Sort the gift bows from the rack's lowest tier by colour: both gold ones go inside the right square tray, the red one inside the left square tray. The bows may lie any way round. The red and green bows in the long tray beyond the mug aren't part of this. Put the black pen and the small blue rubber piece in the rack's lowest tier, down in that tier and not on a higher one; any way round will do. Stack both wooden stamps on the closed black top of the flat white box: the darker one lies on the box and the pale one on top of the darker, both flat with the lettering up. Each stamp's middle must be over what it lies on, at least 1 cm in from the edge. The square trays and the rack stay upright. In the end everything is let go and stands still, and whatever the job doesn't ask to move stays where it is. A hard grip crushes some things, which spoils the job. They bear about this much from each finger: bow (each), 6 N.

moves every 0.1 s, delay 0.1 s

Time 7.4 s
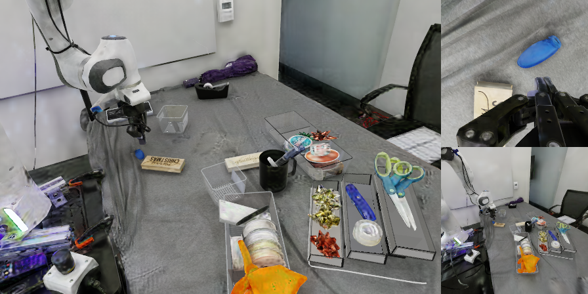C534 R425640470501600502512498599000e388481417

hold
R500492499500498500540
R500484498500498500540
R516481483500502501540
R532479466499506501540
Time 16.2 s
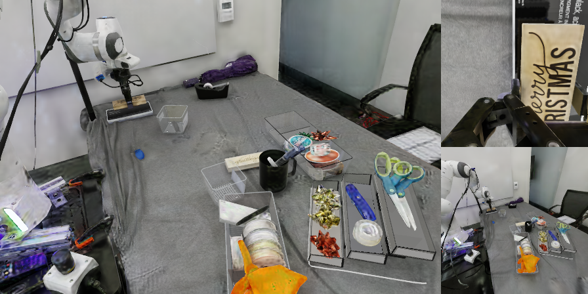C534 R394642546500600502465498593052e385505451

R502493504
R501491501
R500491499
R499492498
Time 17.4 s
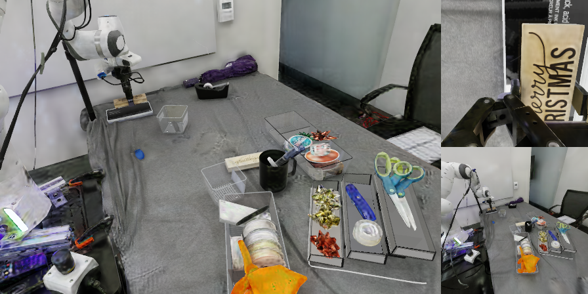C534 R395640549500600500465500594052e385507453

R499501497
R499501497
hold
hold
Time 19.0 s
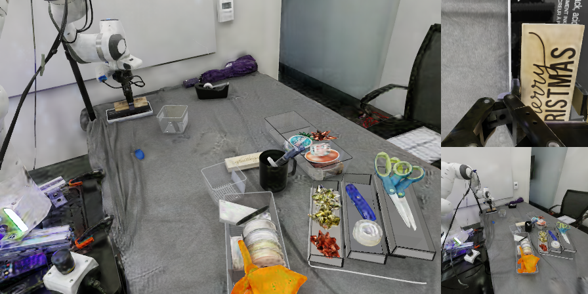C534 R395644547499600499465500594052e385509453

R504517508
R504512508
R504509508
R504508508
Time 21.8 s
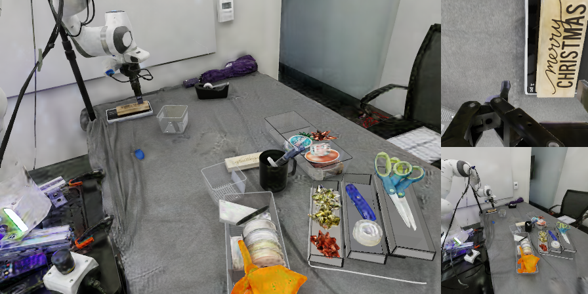C534 R409635543502600502467499594071e388502447

R559480425499501503500
R557484428
R556487431501500503500
R556490434501500502500
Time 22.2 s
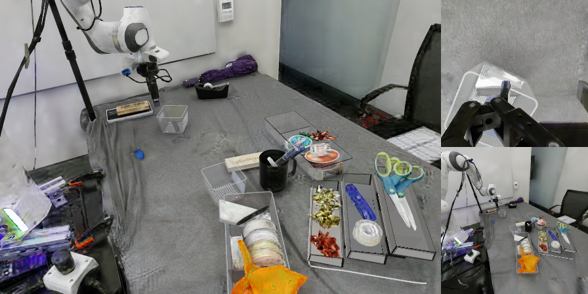C534 R431630522501600499470501595071e393494436

R557492435502501502500
R558495437
R559496439502501502500
R560498440
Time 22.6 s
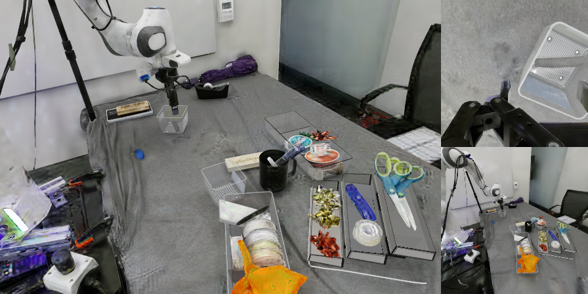C534 R452630502501600499473502596071e398491427

R561500442502501501500
R561502444
R562504446502500501500
R564507449503500502500
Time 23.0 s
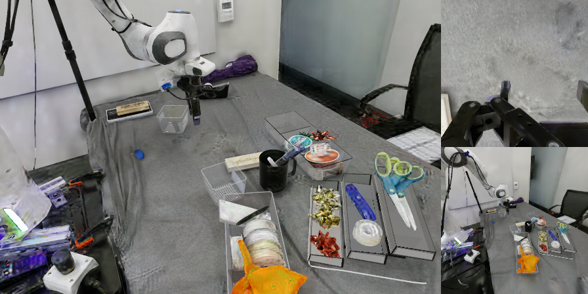C534 R472630482501600498475502597071e404491421

R568510452503500502500
R570513453502500502500
R572515453502500502500
R566515458502500503500
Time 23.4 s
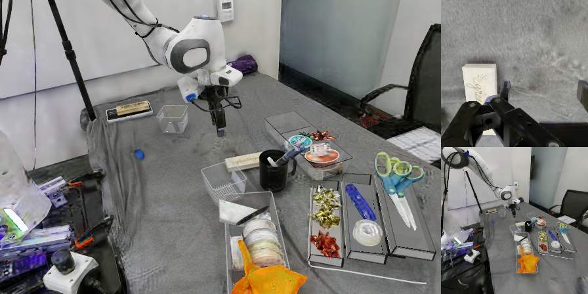C534 R493631463502600499477502597071e412494416

R562514463502499503500
R547510476502499503500
R534508486502498503500
R519505498502498503500
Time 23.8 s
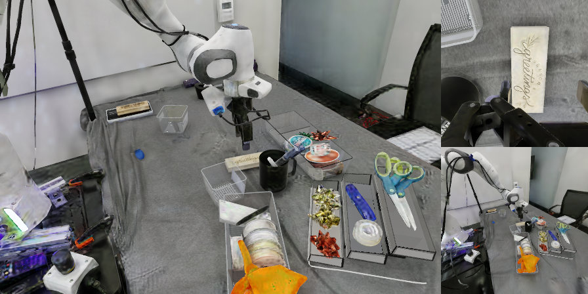C534 R511634449502600499479502598071e420500413

R508503505502498503500
R503502507502498503500
R500501506502498503500
R499501506502498503500
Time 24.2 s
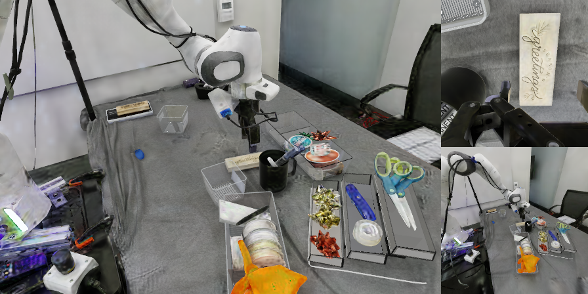C534 R514635448502600499479502598071e422503412

R499501506502498503500
R500501505502499502500
R500502504
R500501502
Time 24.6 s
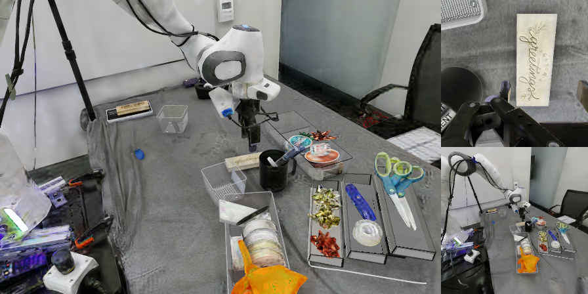C534 R514635449500600500478500597071e423503412

hold
hold
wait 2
R497506497
R495512495
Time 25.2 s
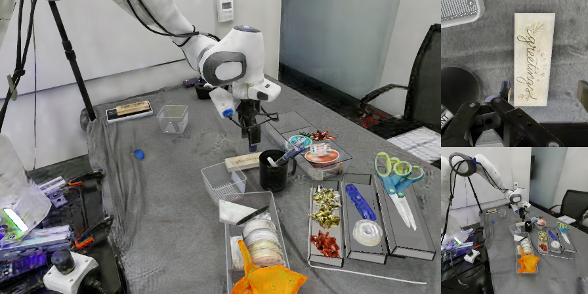C534 R514636450499600501478499597071e423504412

R495528494
R495542494500501500500
R497543496
R500540498
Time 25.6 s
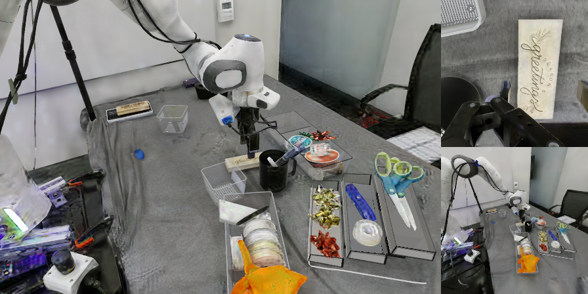C534 R512642448497600500478499598071e425507413

R502530500
R505522501500501497500
R505512501500501497500
R503506501500501497500
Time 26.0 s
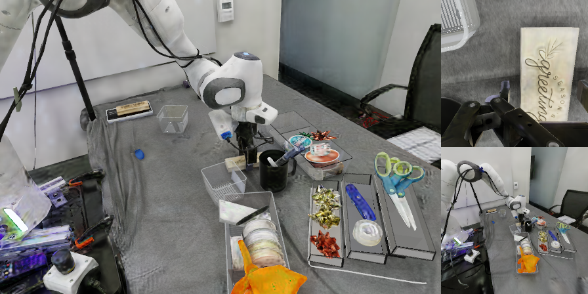C534 R511652448497600500478499598071e429512414

R503502501500501497500
R503500500500501497500
R503500500
R503500500
R503500500
R503500500
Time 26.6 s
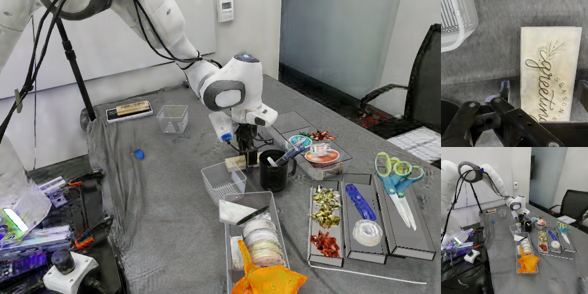C534 R511653448497600500478499598071e429512414

R501501500500501498460
R499501499500501499460
R498501499500500499460
R498501499499500499460
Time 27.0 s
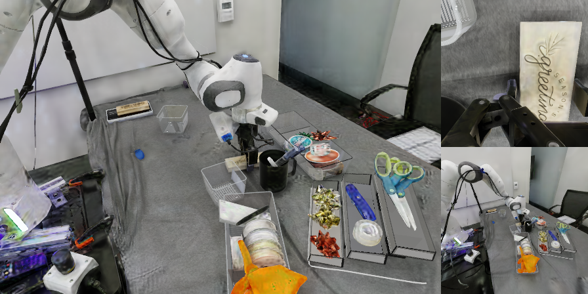C534 R512653448499600501478499598055e429513414

R498500499499500500460
R498500499499500500460
R498500499500500500460
R498500499
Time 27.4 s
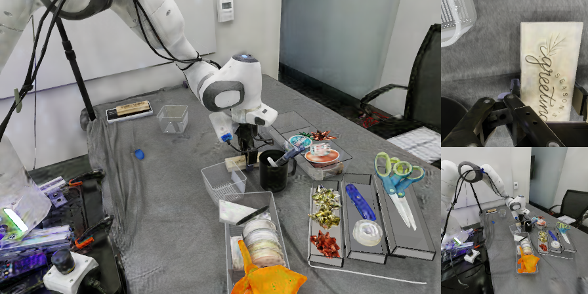C534 R512653448499600501479499598051e429512414

R498500499
R498500499
R498500499
R498493499
R498487499
R490474506
R481461512
R462452528
R445448540499499501490
R431452548
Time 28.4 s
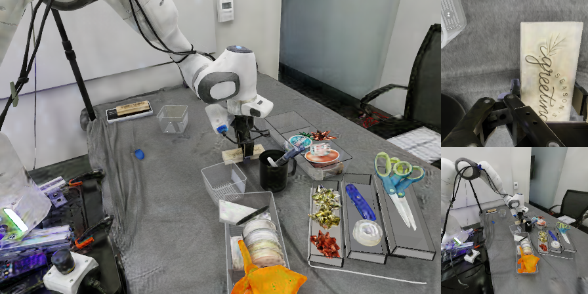C534 R508647453501600501479499598051e424507416

R424456551499498502490
R423461549499497502490
R425465547499497502490
R427468547499497501490
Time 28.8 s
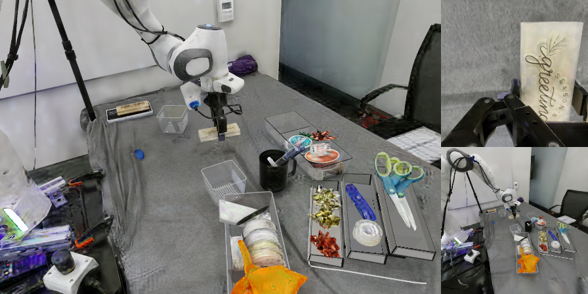C534 R488636472500600501477499597051e412497420

R429470547499497501490
R430473548498497500490
R432475549498497500490
R432478549498496500490
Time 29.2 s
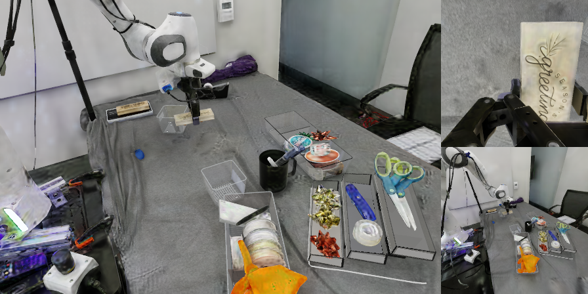C534 R466631490500600502475498597051e402491424

R433480549498496500490
R435483549497496500490
R436486550497497500490
R437489551497497500490
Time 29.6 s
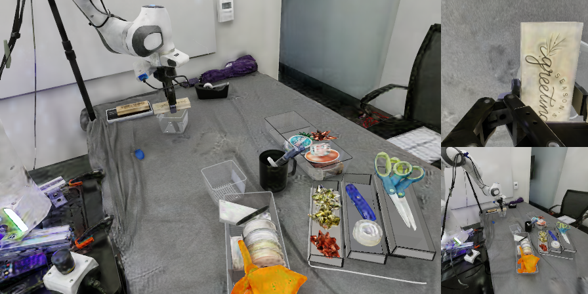C534 R445628507500600503471497596051e394490428

R439491554498497500490
R440497556498497500490
R441503558497497500490
R442510560497497500490
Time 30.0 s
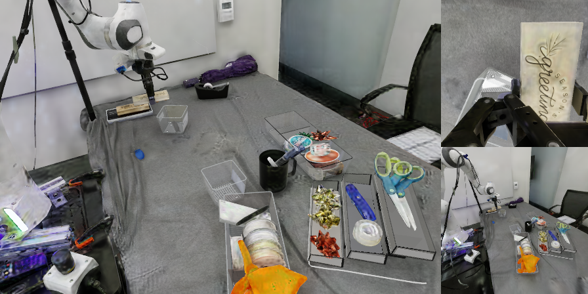C534 R423626523499600503469497595051e388491434

R443515561497498500490
R449517557497498500490
R455519553497498500490
R469515541
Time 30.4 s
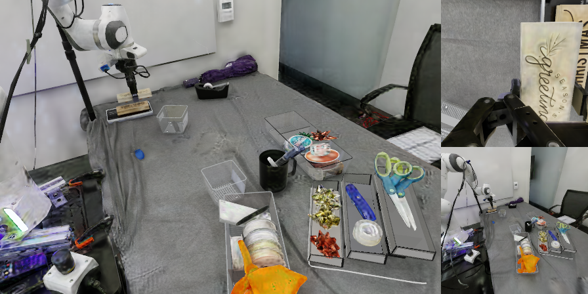C534 R402630539499600502467497594051e383497443

R481511532
R495504520
R503499512
R506496507
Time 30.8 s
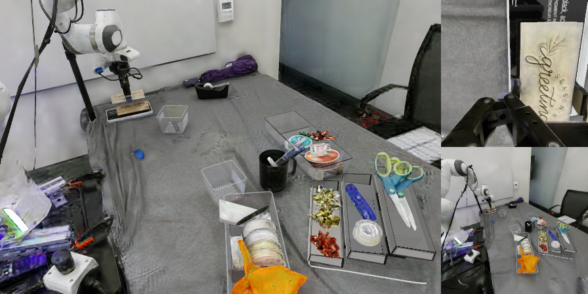C534 R394635547498600502466498594051e381502450

R506495504
R506495503
R505496503
R503498502
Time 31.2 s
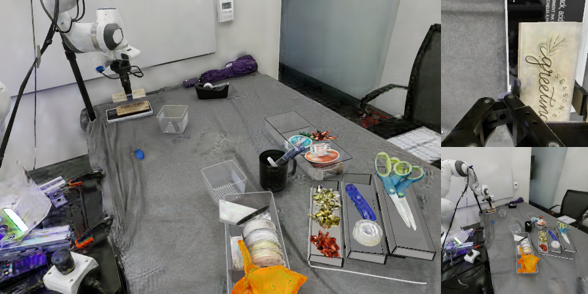C534 R395634548499600501466499594051e382503450

hold
R498502500
R498502500
R498501499
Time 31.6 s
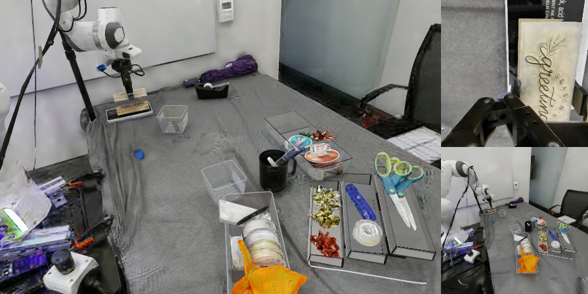C534 R396634549499600500466500594051e382504451

hold
hold
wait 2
R500504499501502499490
R500509499
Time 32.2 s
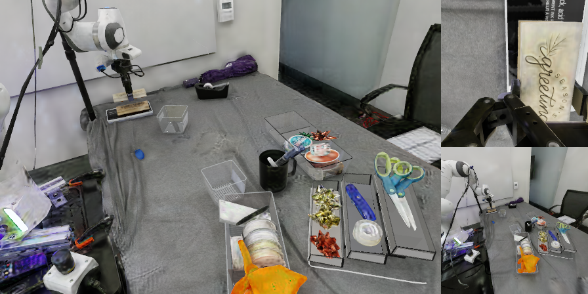C534 R396634549499600500466500594051e382504451

R500516500501502499490
R500522501
R500522502
R501521504
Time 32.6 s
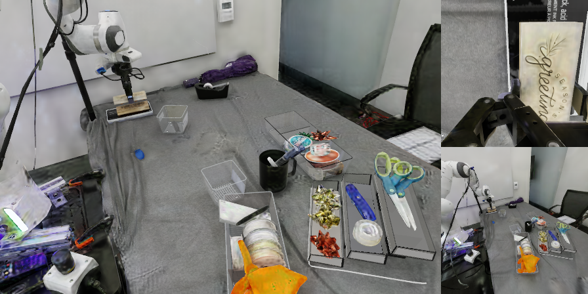C534 R395637548499600499468501595051e383505452

R501515502
R502510501
R502505502
R502502502
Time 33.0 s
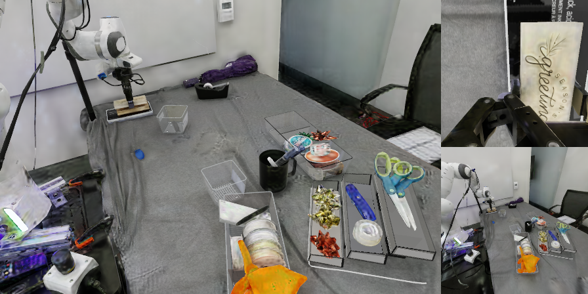C534 R395642548498600499468501595051e383508453

R503501502
R503502502
R503502502
R502502501
R500502499500500499514
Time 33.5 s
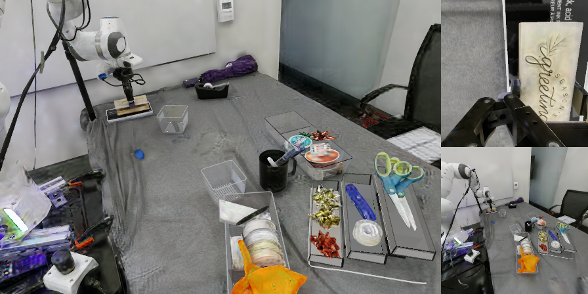C534 R396642548499600500468500595051e383508453

R499501499500500500513
R499501499500500500513
R500500499500500500508
R500500498
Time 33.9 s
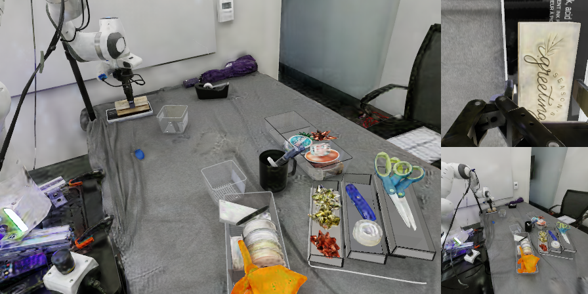C534 R395642549500600500468500595064e383508454

R500500498
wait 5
R499492500
R499486500
R502474497
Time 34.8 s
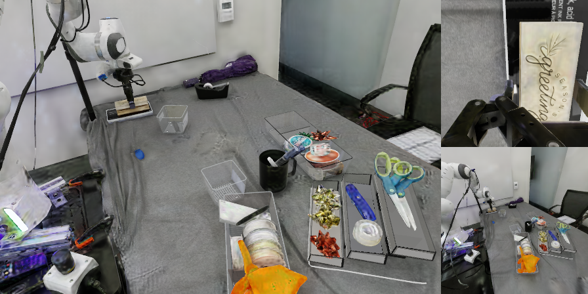C534 R396642548500600500468500595064e382507453

R504464494
R521461476499497501500
R537463459498493501500
R552467442497488502500
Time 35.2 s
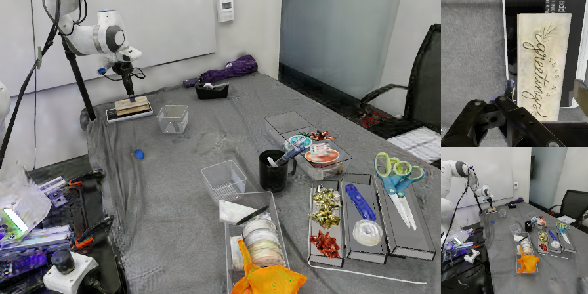C534 R399634548501600502467498594064e383503450

R560471433497484502500
R559472429497480502500
R555471430498478503500
R551470433499476503500
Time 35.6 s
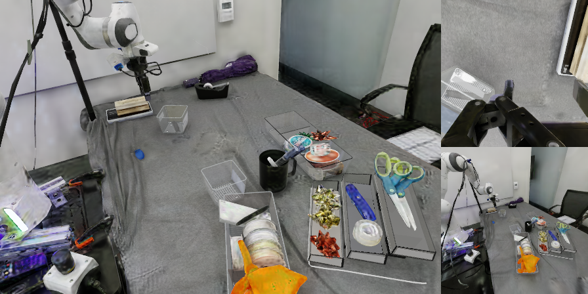C534 R420627531502600500453501589064e388494439

R549469435499475503500
R549469436499473502500
R549469436499472502500
R550469437499470502500
